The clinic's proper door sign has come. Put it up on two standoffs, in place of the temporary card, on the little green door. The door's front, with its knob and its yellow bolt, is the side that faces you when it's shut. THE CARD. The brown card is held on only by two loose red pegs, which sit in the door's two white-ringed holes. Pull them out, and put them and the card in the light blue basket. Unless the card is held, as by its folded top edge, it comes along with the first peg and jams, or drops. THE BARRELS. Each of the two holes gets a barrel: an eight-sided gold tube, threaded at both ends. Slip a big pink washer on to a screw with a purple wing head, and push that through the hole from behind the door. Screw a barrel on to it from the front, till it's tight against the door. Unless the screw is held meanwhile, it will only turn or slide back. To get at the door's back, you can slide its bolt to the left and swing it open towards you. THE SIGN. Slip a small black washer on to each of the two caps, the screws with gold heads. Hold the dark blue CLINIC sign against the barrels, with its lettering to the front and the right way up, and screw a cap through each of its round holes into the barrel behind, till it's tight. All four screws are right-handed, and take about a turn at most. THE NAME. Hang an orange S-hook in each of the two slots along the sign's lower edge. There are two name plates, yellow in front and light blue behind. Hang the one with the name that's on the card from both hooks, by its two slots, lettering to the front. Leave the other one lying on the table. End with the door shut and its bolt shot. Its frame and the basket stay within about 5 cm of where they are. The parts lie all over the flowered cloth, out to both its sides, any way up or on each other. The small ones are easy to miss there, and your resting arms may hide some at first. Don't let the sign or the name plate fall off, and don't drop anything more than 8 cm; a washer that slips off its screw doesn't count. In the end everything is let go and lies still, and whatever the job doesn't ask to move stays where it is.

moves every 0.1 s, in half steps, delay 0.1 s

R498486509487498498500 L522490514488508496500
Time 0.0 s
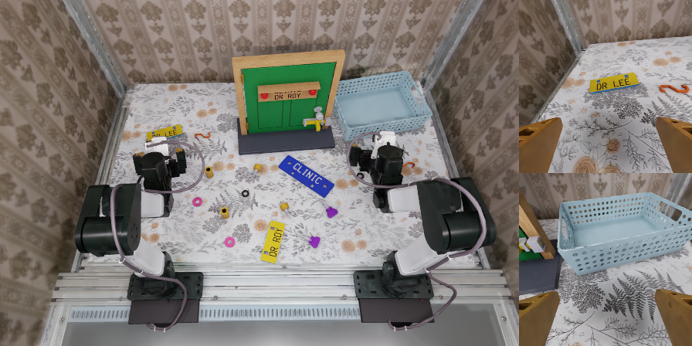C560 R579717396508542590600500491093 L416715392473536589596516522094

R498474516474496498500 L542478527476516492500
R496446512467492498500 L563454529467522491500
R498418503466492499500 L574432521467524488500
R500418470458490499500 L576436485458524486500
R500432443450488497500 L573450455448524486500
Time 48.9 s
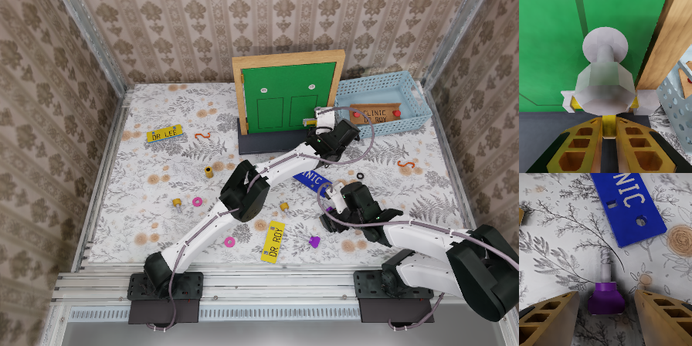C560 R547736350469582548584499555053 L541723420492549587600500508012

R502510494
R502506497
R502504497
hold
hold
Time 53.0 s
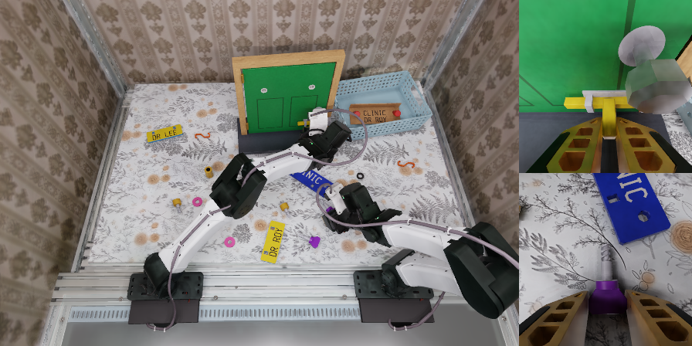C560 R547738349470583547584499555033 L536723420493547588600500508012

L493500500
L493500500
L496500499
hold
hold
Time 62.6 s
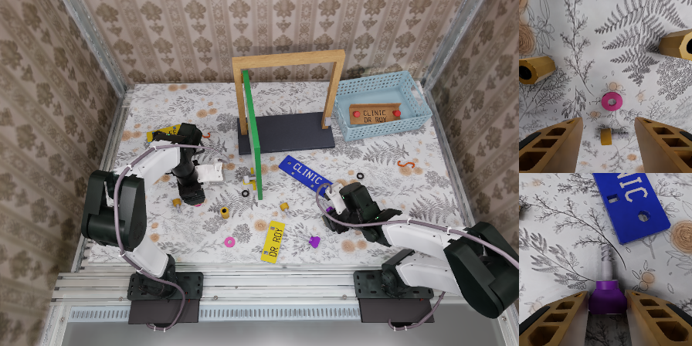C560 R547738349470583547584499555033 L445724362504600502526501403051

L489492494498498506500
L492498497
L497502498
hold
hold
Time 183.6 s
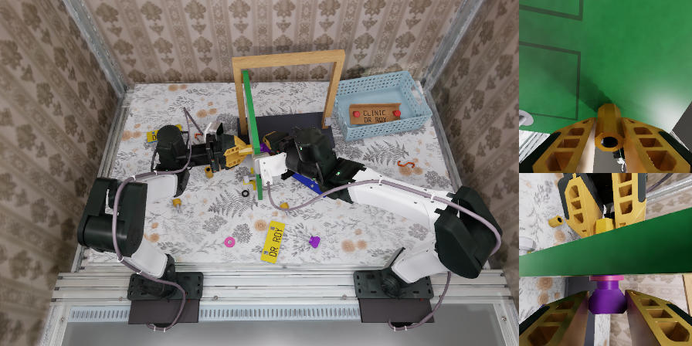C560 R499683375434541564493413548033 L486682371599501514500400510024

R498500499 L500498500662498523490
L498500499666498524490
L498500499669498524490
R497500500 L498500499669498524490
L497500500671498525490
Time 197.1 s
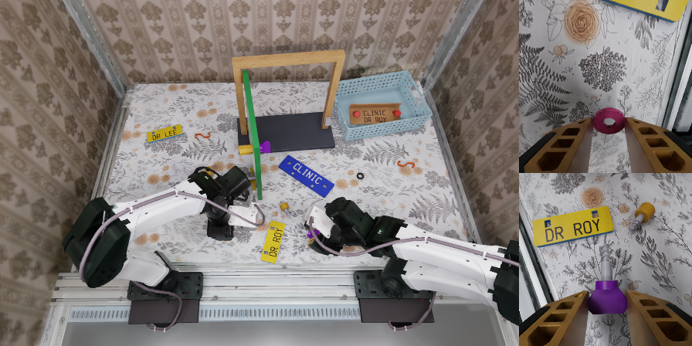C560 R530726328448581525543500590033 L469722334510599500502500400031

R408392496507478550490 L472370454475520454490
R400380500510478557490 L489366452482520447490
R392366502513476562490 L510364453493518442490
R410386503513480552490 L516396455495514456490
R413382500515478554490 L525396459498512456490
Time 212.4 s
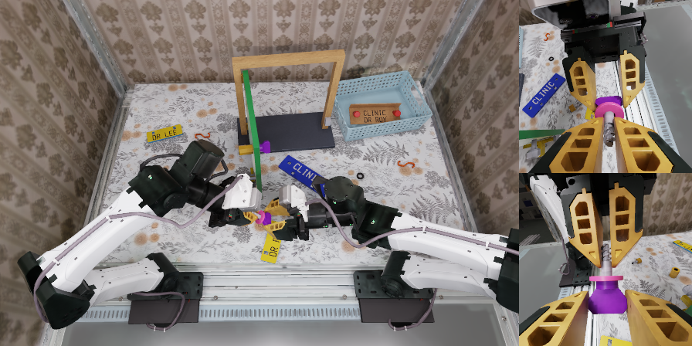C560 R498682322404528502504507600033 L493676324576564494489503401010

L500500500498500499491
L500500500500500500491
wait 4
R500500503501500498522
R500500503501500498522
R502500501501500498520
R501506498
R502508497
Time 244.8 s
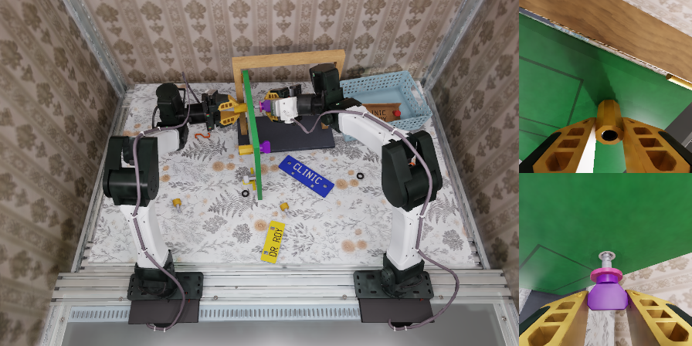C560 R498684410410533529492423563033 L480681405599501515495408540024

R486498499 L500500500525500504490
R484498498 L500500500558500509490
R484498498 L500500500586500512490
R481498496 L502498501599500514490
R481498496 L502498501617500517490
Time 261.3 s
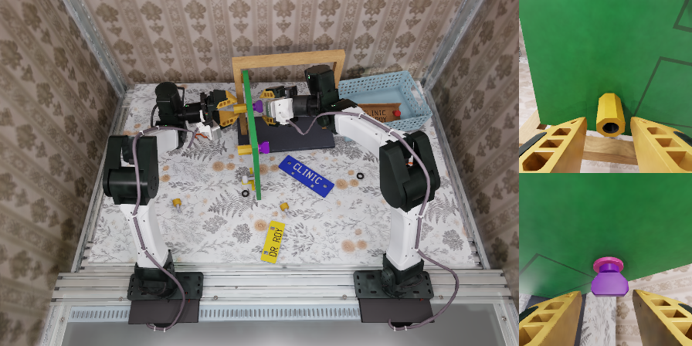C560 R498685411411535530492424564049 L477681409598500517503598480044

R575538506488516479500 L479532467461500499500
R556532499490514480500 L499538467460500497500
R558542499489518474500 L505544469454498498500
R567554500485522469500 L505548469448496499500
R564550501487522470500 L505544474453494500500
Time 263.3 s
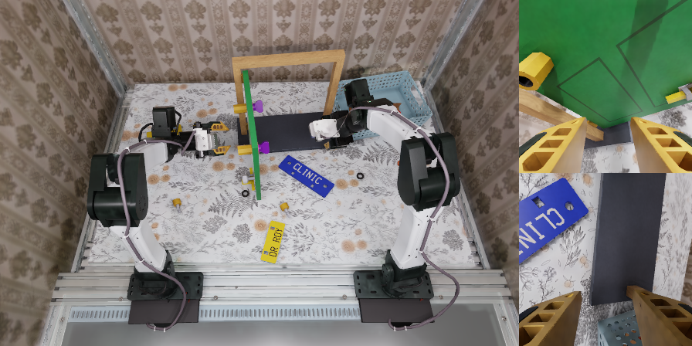C560 R546717405461587531480459589049 L471700394592527528509554416044

R580530440476506462500 L509552434451496506500
R583528432474504461500 L508554429448496506500
R575522436476504465500 L509550432452496504500
R579518431473502465500 L508552426449496505500
R575516429472502464500 L505550426451496506500
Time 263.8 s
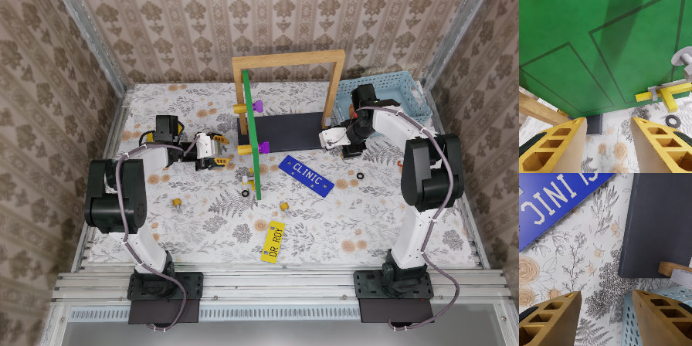C560 R558722399477595523477472593049 L471707386590537525511536407044

R574514428473500465500 L505546426454498505500
R557510437477500473500 L505538439463500503500
R551506441478500476500 L506534442464500501500
R545502446480500477500 L506532445467500501500
R545502446480498477500 L507530443467500501500
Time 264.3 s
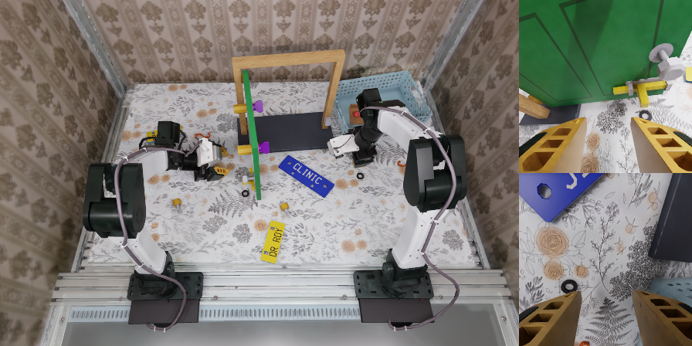C560 R567724392490599513475485596049 L470711379587545520512520403044

R541500448481498478500 L508526446470500500500
R539498451482498481500 L510524450473500500500
R537498453483500482500 L507524453476500499500
R535498453485500484500 L509522454476500499500
R533498455485500484500 L508522456477500498500
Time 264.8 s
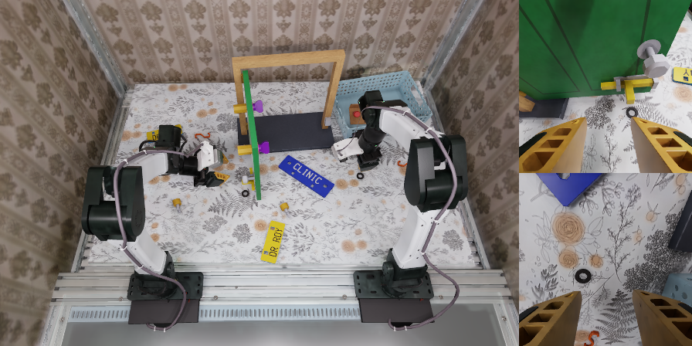C560 R571724389496600508473491596049 L470713375586549517513512402044

R532498454485498484500 L508522456477502498500
R528498459485498486500 L507520460480502497500
R524498461487500488500 L509518464481502496500
R521496466487500488500 L509516467484502495500
R518496466488500489500 L508514469485502496500
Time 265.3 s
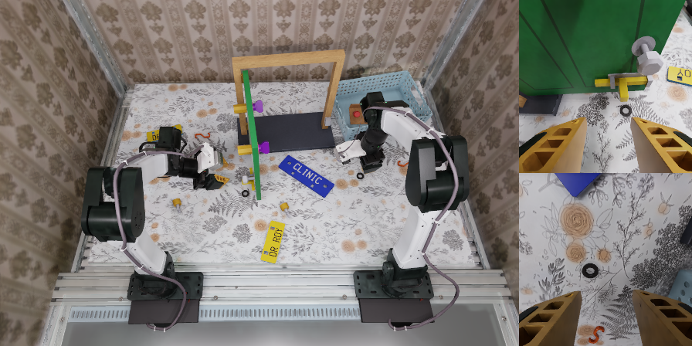C560 R573724387499600506473494596049 L470714373585550516513508401044

R517496468488500489500 L508514469484502495500
R517496468489500492500 L510514470484502495500
R514496471489500492500 L509510474486502495500
R510498477492500494500 L508506483491502496500
R507500488495500496500 L504500491495502496500
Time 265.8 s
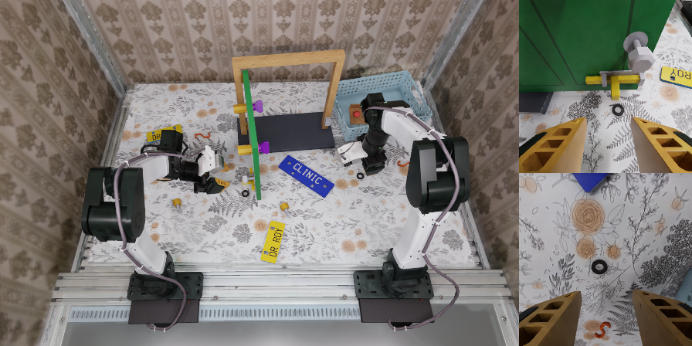C560 R574724384502600502473498596049 L470716370585551513513503401044

R502500494 L504498495
L504498498
hold
hold
hold
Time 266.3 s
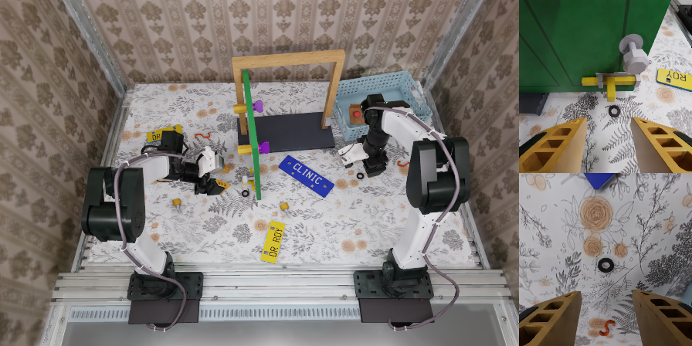C560 R575724382503600501473500596049 L471716369586550511513501401044

hold
hold
R499524502502500501495 L522512501
R499542502502500501495 L539520501
R500554507 L548526503503498500500
R497538520506500502500 L528518516507494500500
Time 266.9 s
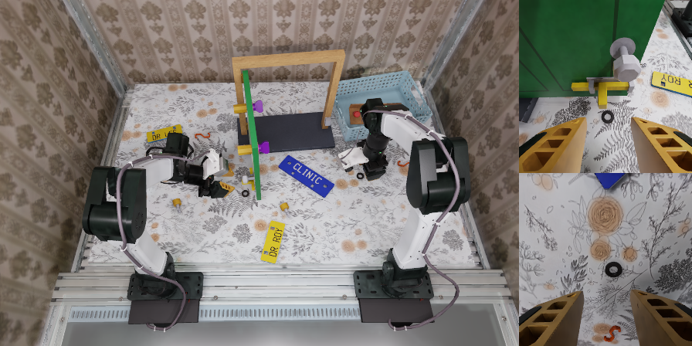C560 R575727380504600498473503596044 L475717366587549508510498401044

R497538528508500503500 L520518527509492502500
R498542523508500503500 L517516535510492503500
R498548519 L520520530509494504500
R498548516 L516524525508494506500
R497544520 L512524524508492506500
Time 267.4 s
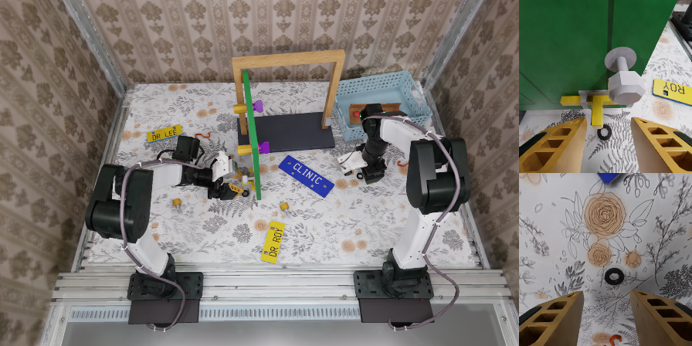C560 R576730380503600501473500596044 L481719366588548507510498400044

R497546518 L511522526508492506500
R496548515 L511522526509492504500
R498550513 L513520527509494504500
R498544513 L506518525509494504500
R498538513 L501514526509494504500
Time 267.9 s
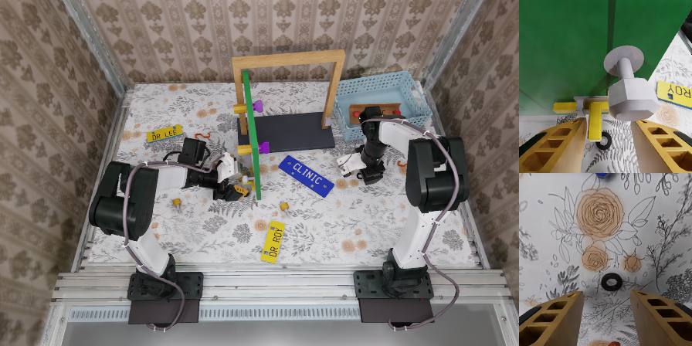C560 R576733381503600502473499596044 L484721367587548508510497401044

R498532513 L496510525509492504500
R497532510 L498510523509494504500
R497532510 L496512522508494506500
R497532510 L497512520508494506500
R497526508 L497510518506496505500
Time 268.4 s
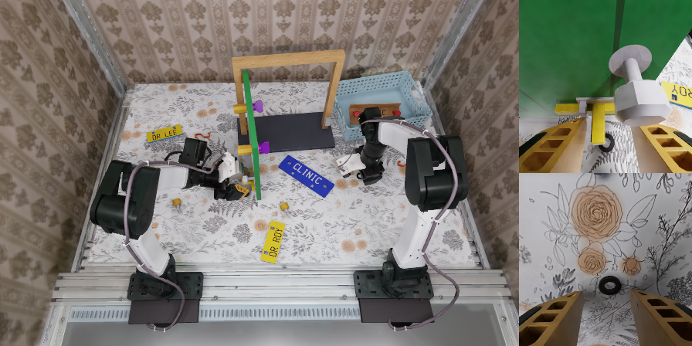C560 R576735381503600502473499596044 L484722368587548509511498401044

R497512508 L498504513506496502500
R496502505 L500502507
R496502505
R496502505
R496502505
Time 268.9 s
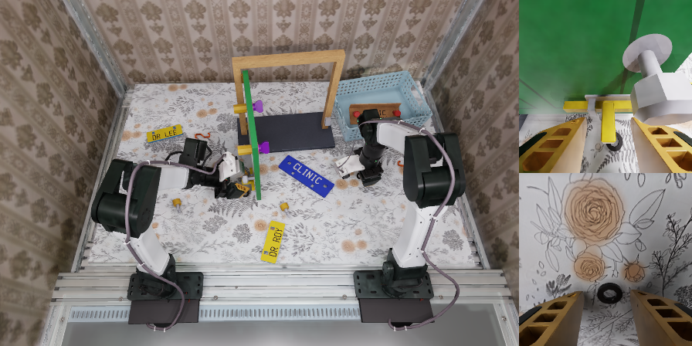C560 R576738382503600501473500596044 L484723370586549513513502401044

R496502505
R496502505
R496502505500500503460 L500500497500502500460
R496502505500500503460 L500500497500502500460
R498502503500500503478 L501500498500502500477
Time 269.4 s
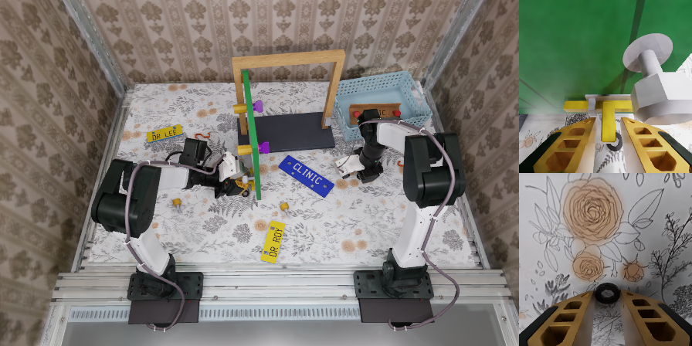C560 R576738382503600501473499596022 L484723370586549513513502401018

R498502503500500503478 L501500498498500499489
R498502503500500503478 L500500497498500499489
R498502503 L501500498500502500489
R498502503
R496502502
R498502503
R498502503
R498502503
R498502503
R498502503
R498502503
R498502503 L529498501500484500490
R498502503 L558498506501468498490
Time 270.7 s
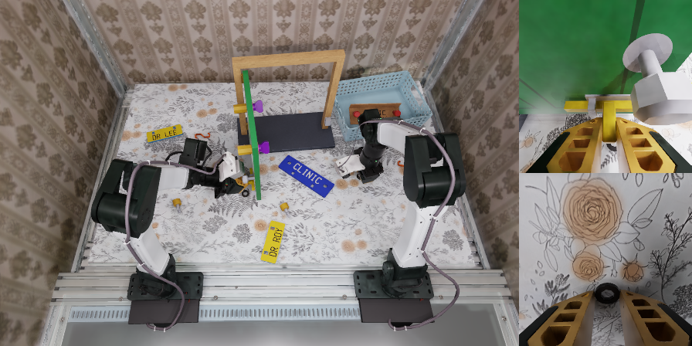C560 R576738382503600501473499596022 L484723370586549513514502401012

R498502503 L582496514501454498490
R498502503 L592496521501446498490
R498502503 L593494529501442498490
R498502503 L591494535502440497490
R498502503 L587494544502440494490
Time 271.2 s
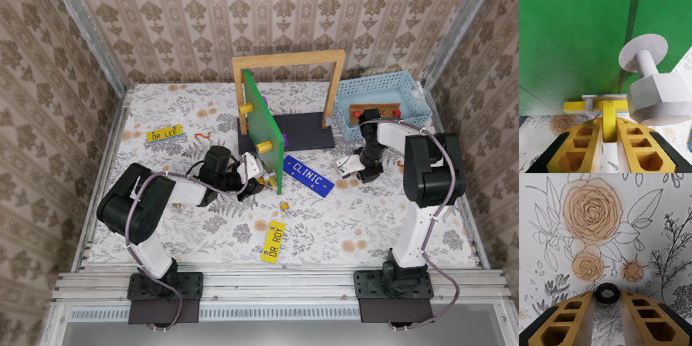C560 R576738382503600501473499596022 L497723371580550531536501407012

R498502503 L583494552502440494490
R498502503 L576494562502438494490
R498502503 L571494565504438495490
R498502503 L565494571504440495490
R498502503 L559494574502440497490
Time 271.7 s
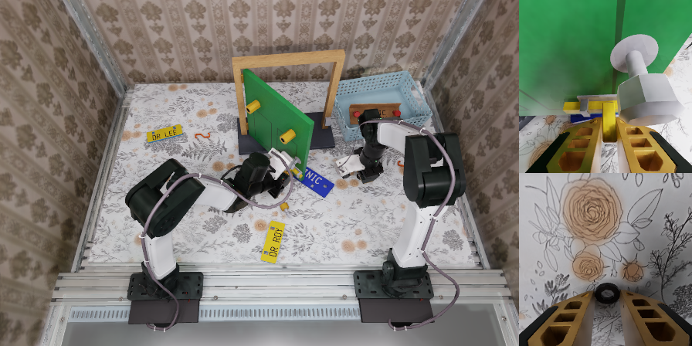C560 R576738382503600501473499596022 L516723380563550559568501427012

R498502503 L553492577502440497490
R498502503 L548492580502440497490
R498502503 L541492583502442497490
R498502503 L535492583501440498490
R498502503 L528492586501440498490
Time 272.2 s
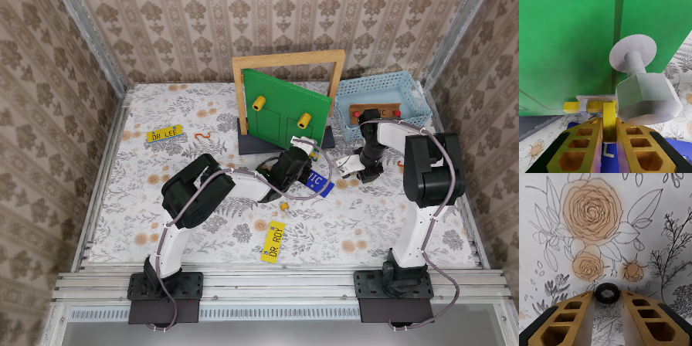C560 R576738382503600501473499596022 L529723394539550578589501455012

R498502503 L522492588501442498490
R498502503 L506494562503458500490
R496502502 L497492558503460500490
R498502503 L494492555503462500490
R498502503 L495492561504460498490
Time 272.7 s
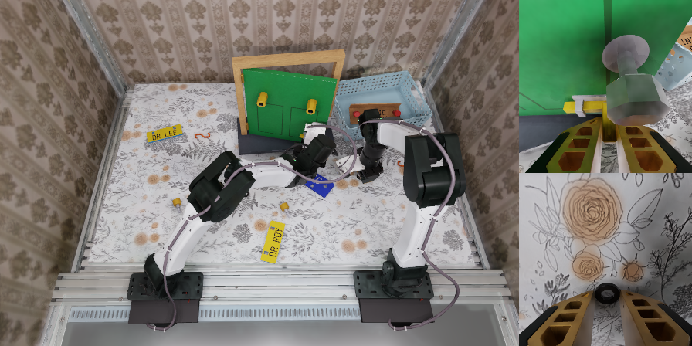C560 R576738382503600501473499596022 L536723407517550585598501480012

R498502503 L489494544504468498490
R496502502 L484494538504472498490
R496502502 L481492538504472498490
R498502503 L481492538504472498490
R498502503 L481494536504472498490
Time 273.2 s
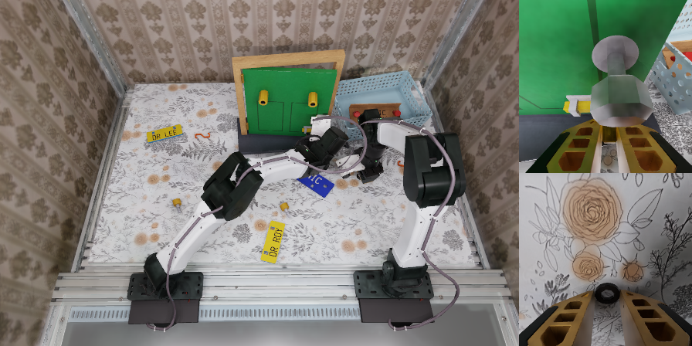C560 R576738382503600501473499596022 L539723413506550586600501493012

R498502503 L478492533504474498490
R498502503 L475494534504474498490
R496502502 L472494534506474499490
R498502503 L471492536506474499490
R498502503 L470492530506478499490
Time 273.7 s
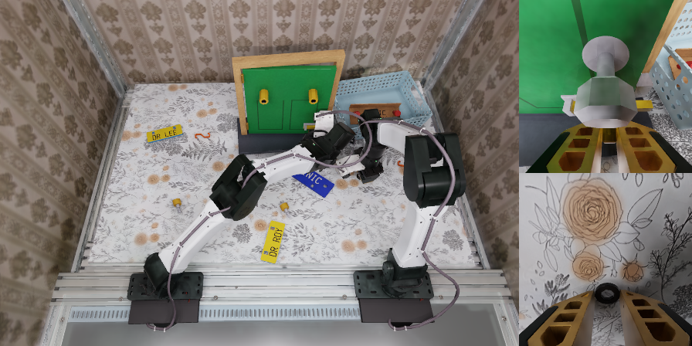C560 R576738382503600501473499596023 L540723416500551586600501500012

R498502503 L468494523506480499490
R498502503 L468494519506482499490
R498502503 L468492519506482499490
R498502503 L468494519506484499490
R498502503 L468494519507484500490
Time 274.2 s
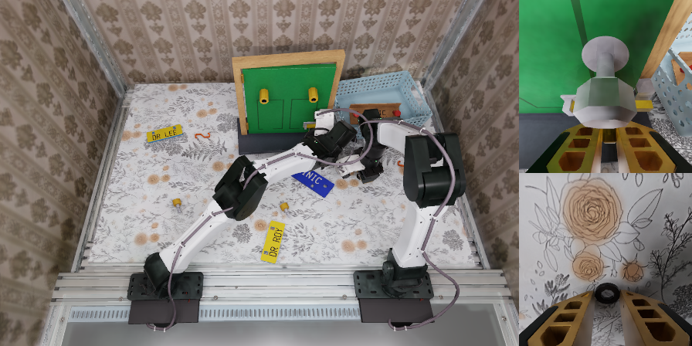C560 R576738382503600501473499596022 L540723417498552586600501502012

R498502503 L468494519507484500490
R498502503 L470494517507484500490
R498502503 L475494514507486500490
R498502503 L480494510507488500490
R498502503 L480494510507488500490
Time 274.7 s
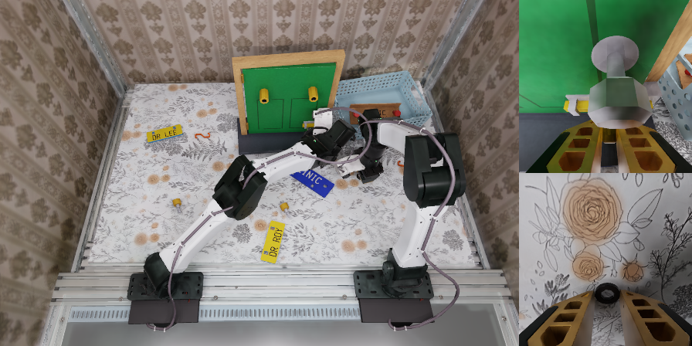C560 R576738382503600501473499596023 L539723418497552586600501504012

R498502503 L482494511507488500490
R498502503 L483494510506490499490
R498502503 L483494510506490499490
R498502503 L483494510506490499490
R498502503 L484494508506492499490
R496502502 L486494509506492499490
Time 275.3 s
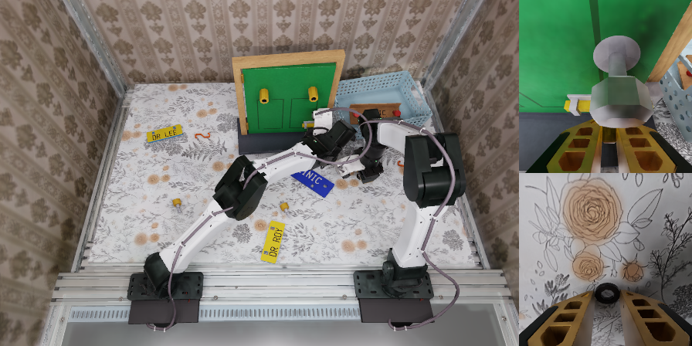C560 R576738382503600501473499596023 L539723418495551586600501505012

R498502503 L486494509503494500490
R498502503 L487494508503494500490
R497472500 L478496503503496500490
R497442498 L470498497500500500490
R496422495 L465500494
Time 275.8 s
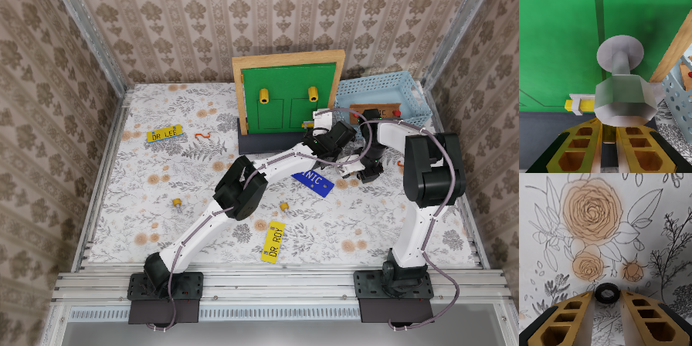C560 R576737382503600501473500596023 L538723418494549587600501507012

R499408472508508503490 L476500495496504499490
R501402446515514506490 L498498489494510501490
R501412431514516508490 L497498488492508504490
R497414430517524510490 L497500488489510504490
R491416441522528511490 L497500488489510504490
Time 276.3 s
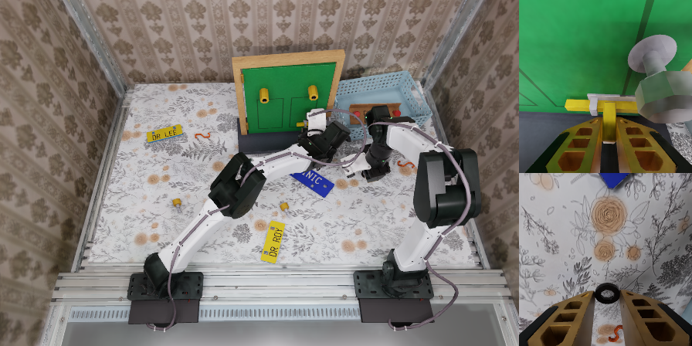C560 R576725376501600509476491597022 L534723419492546588600498510012

R485408446528534513490 L498500486489510504490
R482400454532534514490 L495500486489510504490
R479402457532536517490 L498500486489510504490
R478410456531534518490 L495500486489510504490
R485438464519526514490 L495500486489510504490
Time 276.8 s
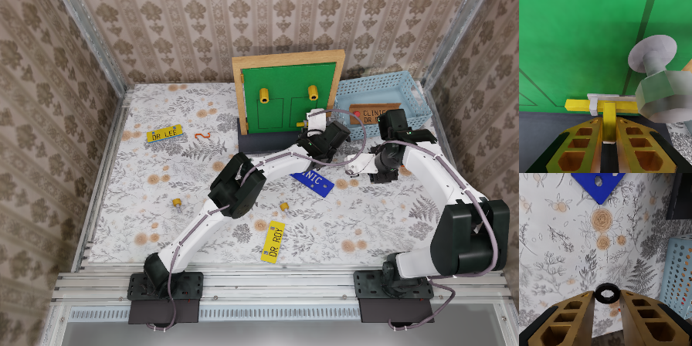C560 R575709369498595530494470595022 L534723419492546588600498510012

R488446466516524515490 L498500486489510504490
R489454467516522515490 L496500485488510506490
R489450464518520516490 L495500486488510506490
R490456470516516512490 L495500486488510506490
R491460476513514512490 L498500486488510506490
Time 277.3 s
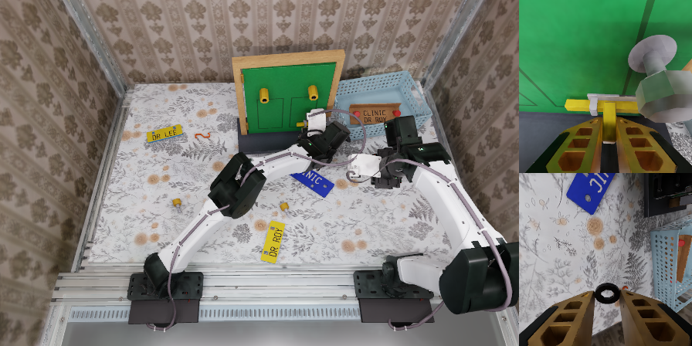C560 R573700364496591541508459591022 L534723419492546588600498510012

R492470477512514511490 L496500485488510506490
R492472477512512511490 L496500485488510506490
R492468477512512511490 L497500488488510506490
R493468480512510511490 L495500486488510506490
R493470480512510511490 L496500485488510506490
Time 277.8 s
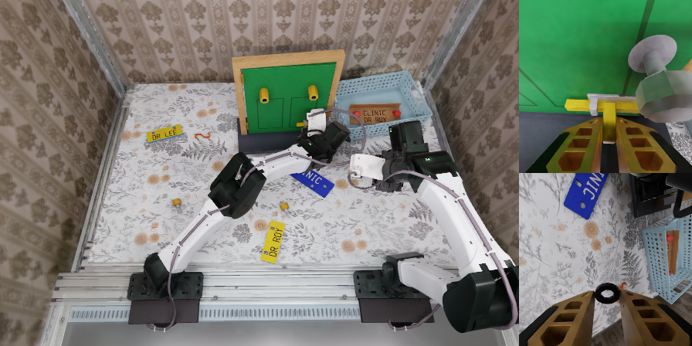C560 R573696361494588547515455588022 L534723419492546588600498510012

R493472480513510510490 L495500486488510506490
R492476481511508508490 L497500488488510506490
R492480487508506506490 L495500486488508506490
R497484490506506505490 L496500485488510506490
R498484493505506504490 L498500486488510506490
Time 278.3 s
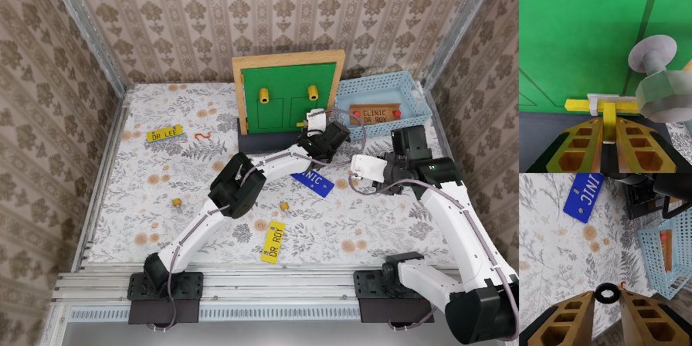C560 R572694359493586550519452586022 L534723419492546588600498510012

R498484493505506504490 L497498488489510504490
R498484493505504504490 L497500488488510506490
R499484494506504502490 L498500486488510506490
R501486498506504502490 L496500485488510506490
R502492501 L497500488488508506490
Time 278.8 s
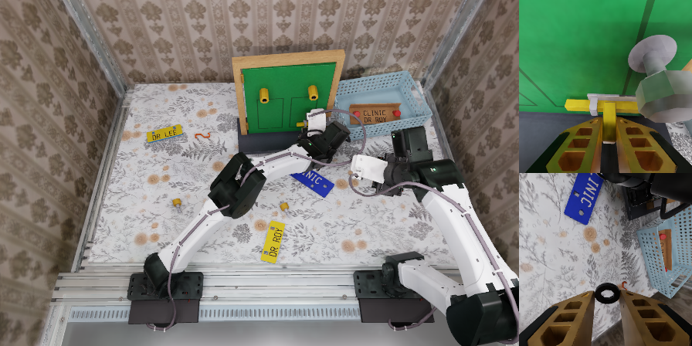C560 R572693358492586551521451585023 L534723419492546588600498510012

R503496502 L497500488488510506490
L498498486489510504490
L497498488489510504490
L497500488488510506490
L495500494490510507490
L496500499491510506490
L495498506491510506490
L494498511492508507490
L495498516494510505490
L493498522495510506490
L494498521495510506490
L494498521495510506490
L494498521494510505490
L496498519494510505490
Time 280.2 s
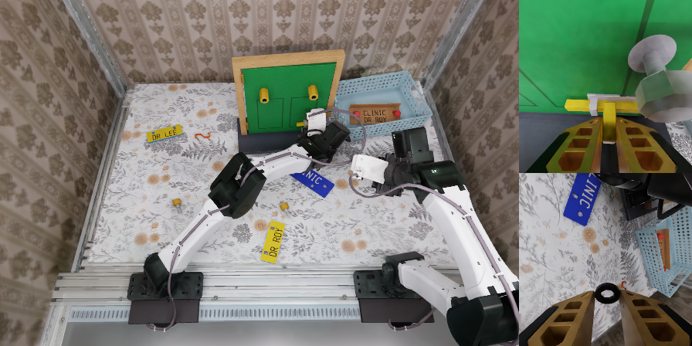C560 R572693358492585552522451584023 L534723420492546588600498510012

L494498518494510505490
L494498518494510505490
L495498516494510505490
L495498516494510505490
L500496520495510506490
L505496524495510506490
L503496522495510506490
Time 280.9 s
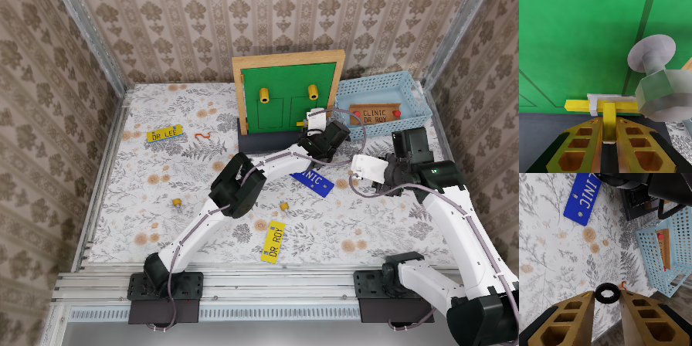C560 R572693358492585552522451584023 L534723420492545589599498510012

L502498517494512505490
L502498517495512504490
L502496517495512504490
L502498517495512504490
L502498517495512504490
L502498517495512504490
L502496517495512504490
L514496515495512504490
L522496514496512505490
L528496513498512503490
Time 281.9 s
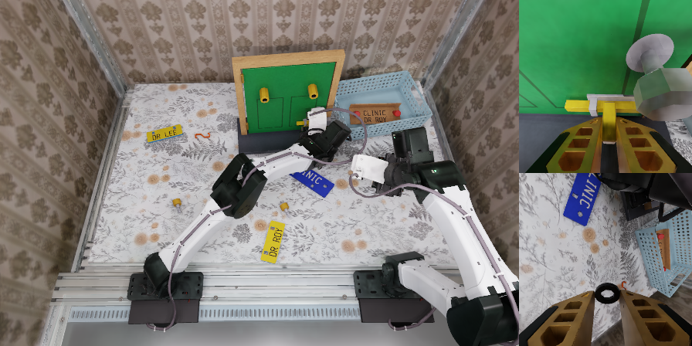C560 R572692358492585552522451584023 L535723421490545589599499511012

L528496513498514503490
L529496511499514502490
L532496511499514502490
L533496509499514502490
L531496508499514502490
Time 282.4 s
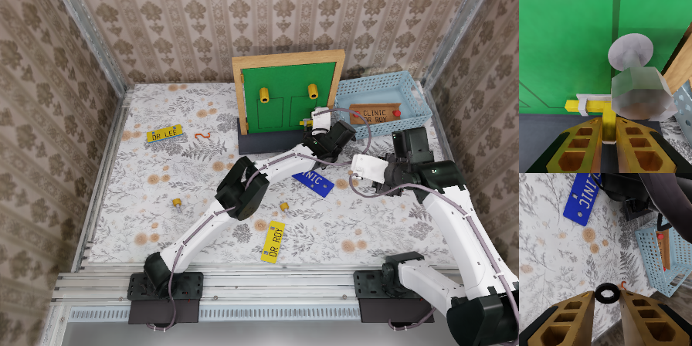C560 R572692358492585552522451584023 L537723421489544589599500512012

L527496507497514500490
L524496508497514500490
L521496508497514500490
L521496508497514500490
L521496508497514500490
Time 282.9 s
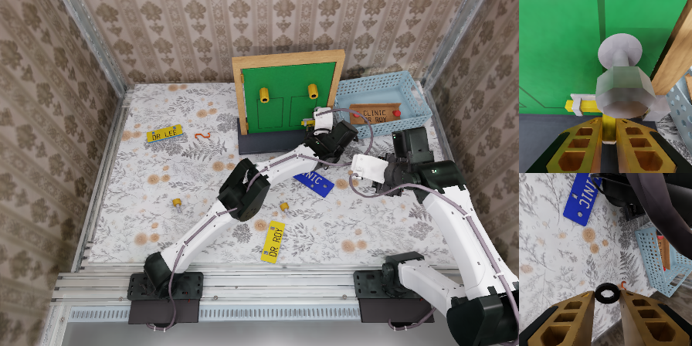C560 R572692358492585552522451584023 L539723421489544589599501512012

L520496507497514500490
L520496507497514500490
L518496509497514500490
L523496502496514499490
L527496497496514499490
L527496497496514499490
L525496496496514499490
